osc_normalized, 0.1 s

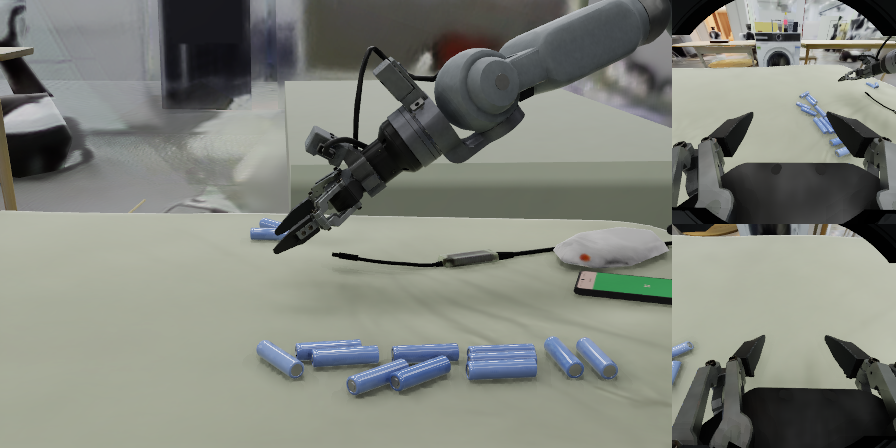R 765 -165 66, 79 9 -61, 11 -99 0, 82. L 415 207 170, 95 -15 -27, -15 -99 2, 98. Camera 627 888 364, 6 -97 -25, -100 -7 0

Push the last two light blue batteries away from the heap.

[0.030, -0.182, 0.004, -0.001, -0.004, -0.098, -0.69, 0.000, 0.000, 0.000, 0.000, 0.000, 0.000, -1.00]
